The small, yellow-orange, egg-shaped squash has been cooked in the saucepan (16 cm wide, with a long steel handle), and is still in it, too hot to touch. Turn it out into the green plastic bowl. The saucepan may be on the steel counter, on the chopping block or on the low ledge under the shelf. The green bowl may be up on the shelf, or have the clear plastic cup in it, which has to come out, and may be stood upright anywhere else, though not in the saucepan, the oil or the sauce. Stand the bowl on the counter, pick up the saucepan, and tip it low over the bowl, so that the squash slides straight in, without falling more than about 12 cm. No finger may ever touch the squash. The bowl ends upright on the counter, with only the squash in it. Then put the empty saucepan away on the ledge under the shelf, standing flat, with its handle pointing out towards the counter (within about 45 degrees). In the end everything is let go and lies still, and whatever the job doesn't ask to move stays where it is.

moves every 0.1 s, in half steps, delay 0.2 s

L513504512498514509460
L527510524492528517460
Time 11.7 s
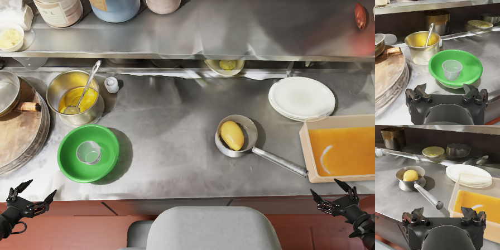C567 R612771317470557576592496539090e578753191 L386770312529557577593501464090e413750189

L541516538489544527460e385442520
L552520544487554532476e363424535
L556526543485558535488
L553526543485556535500
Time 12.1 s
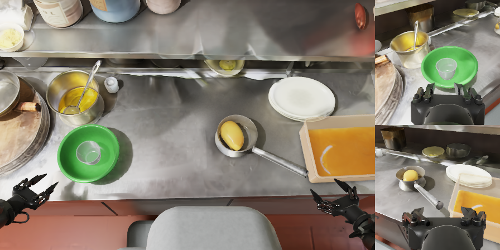C567 R612771317470557576592496539090e578753191 L392771318536566566582512444045e398743193

L553522546486556533500
L552522547486556533500e383386620
L543522539487546529500e403380612
L532520527488538525500
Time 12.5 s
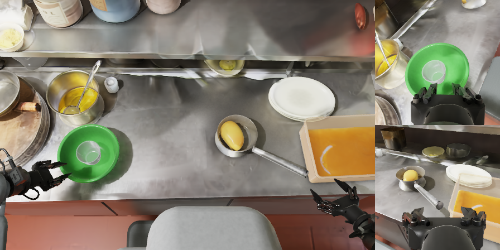C567 R612771317470557576592496539090e578753191 L403775328540581543549521415037e374728210

L517514510492520512500
L500504503496506504500
L499504499
hold
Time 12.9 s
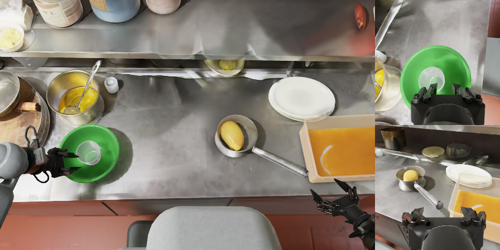C567 R612771317470557576592496539090e578753191 L408777333536588530526521406037e362710227

hold
hold
L509520505
L519536512
L525552514
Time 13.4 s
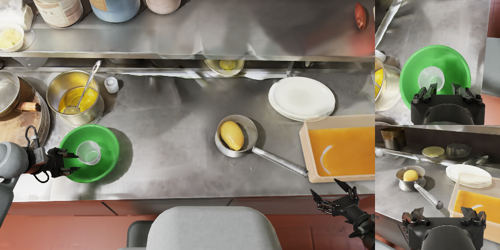C567 R612771317470557576592496539090e578753191 L408778334536588530526521406037e362711228

L526558519
L525556517
L522546515
L515534513
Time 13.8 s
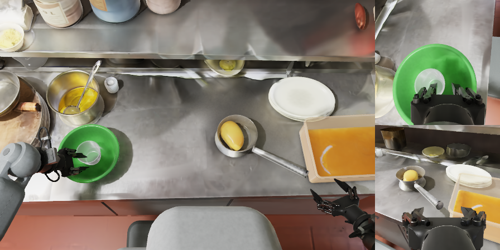C567 R612771317470557576592496539090e578753191 L414789337536589529526520406037e363715233

L512528511
L507516507
L503506503
hold
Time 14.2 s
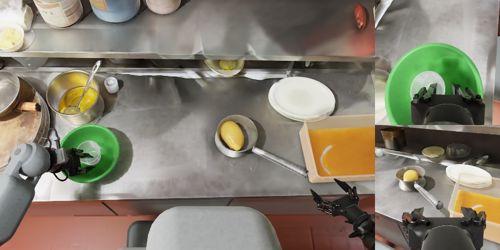C567 R612771317470557576592496539090e578753191 L416795339536589529526520406037e365720235

hold
L499500501503500500463
L500500500503500500463
L501500499500500500475
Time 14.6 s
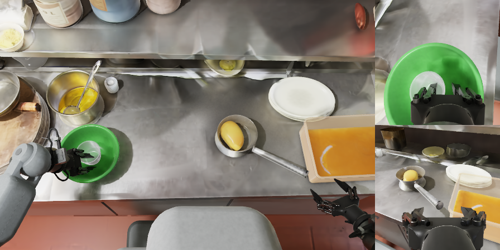C567 R612771317470557576592496539090e578753191 L416795339536588530526521406026e365721235

L501496501500500500495
hold
hold
hold
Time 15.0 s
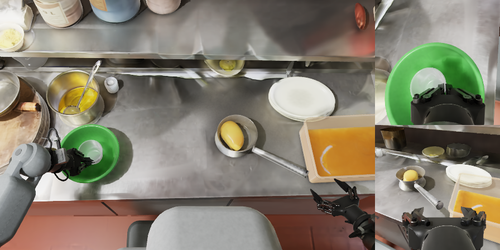C567 R612771317470557576592496539090e578753191 L416795339536588530526521406005e365721235

L500472500
L500442500
L499406504
L500390503
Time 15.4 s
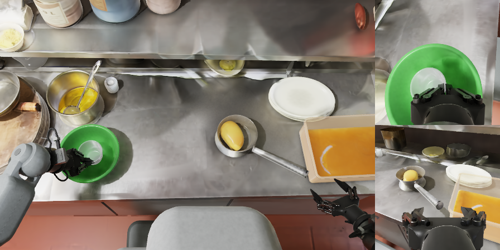C567 R612771317470557576592496539090e578753191 L416790339536588529527520406005e364717234

L480382498503496500496
L463388490501492501496
L422428475500482503496
L395460464501474501496
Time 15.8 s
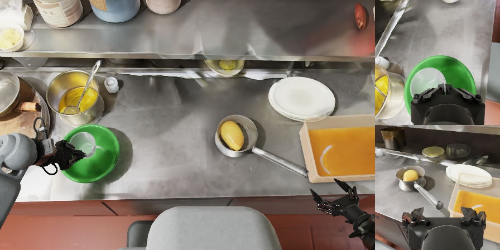C567 R612771317470557576592496539090e578753191 L414770338536588530529520406005e361711232

L376490458500468500496
L374496461501468499496e526530424
L381526462501472499496e522512431
L386552461500474500496
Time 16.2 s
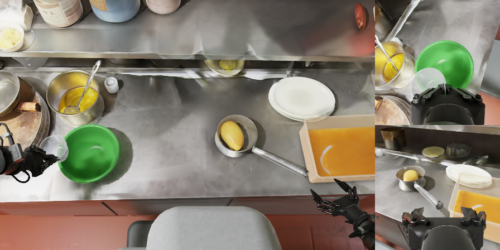C567 R612771317470557576592496539090e578753191 L393763331530588536544521413005e364715220

L426594471499482499496
L463618488499490499496e509504478
L491628489e501500493
L497620489
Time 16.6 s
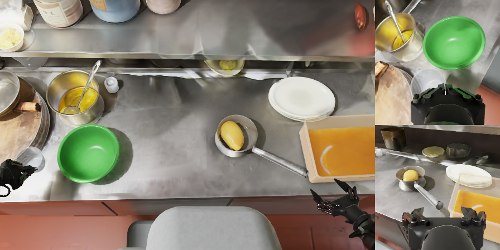C567 R612771317470557576592496539090e578753191 L375779326524588542556522421005e369718210

L498578493
L497542494
L496514502
L497506500
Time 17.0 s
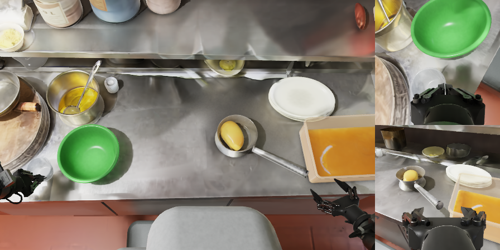C567 R612771317470557576592496539090e578753191 L375795324524588540557521420005e369719210

hold
hold
hold
hold
hold
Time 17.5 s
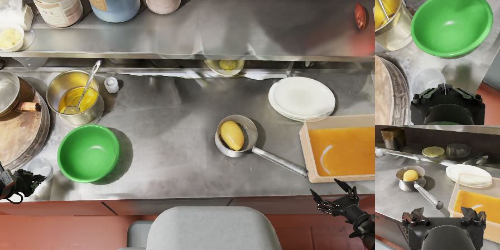C567 R612771317470557576592496539090e578753191 L375796325524588540557521420005e369719210

hold
L500502500500500500533
L500502500500500500533
L500500500500500500526
L500500500500500500508
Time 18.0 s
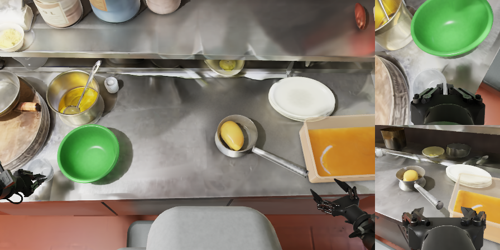C567 R612771317470557576592496539090e578753191 L375796324524588540557521420029e369719210

hold
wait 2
L495480490
L489462482
L482438475
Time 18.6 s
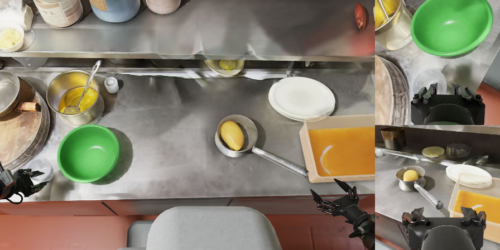C567 R612771317470557576592496539090e578753191 L374795324524588540557520420036e369719209

L479424470
L477418469
L477418469
L482432473e500470473
